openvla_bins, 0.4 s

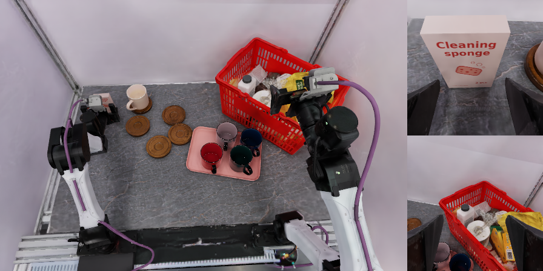R 224 -132 646, -19 -90 40, 98 -21 -1, 84. L -444 -118 1137, -10 -77 63, 99 -10 5, 84. Camera 967, 1 -51 -86

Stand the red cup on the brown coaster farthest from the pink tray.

128 128 128 128 128 128 255 143 144 113 118 130 131 255
